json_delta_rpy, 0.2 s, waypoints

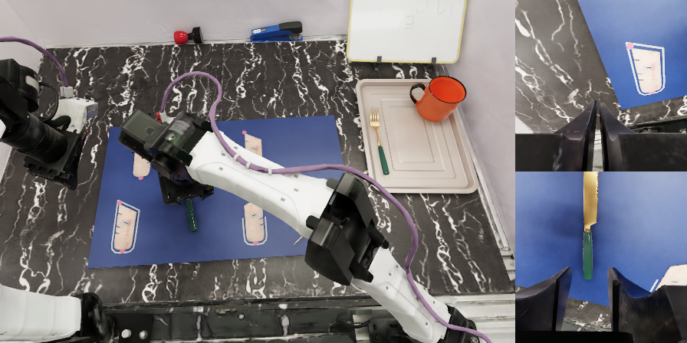R 261 149 70, 27 16 -95, 29 -95 -8, 39. L 267 369 120, 15 -5 -99, -26 -97 1, 0. Camera 2 -1 702, 44 2 -90, 2 -100 -1

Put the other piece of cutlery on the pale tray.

{"right": {"position": {"x": -3.4, "y": 7.6, "z": -1.0}, "rotation": {"roll": -0.4, "pitch": -1.0, "yaw": -1.0}}, "left": {"position": {"x": -0.1, "y": -0.1, "z": 0.0}, "rotation": {"roll": 0.0, "pitch": 0.1, "yaw": 0.0}}}
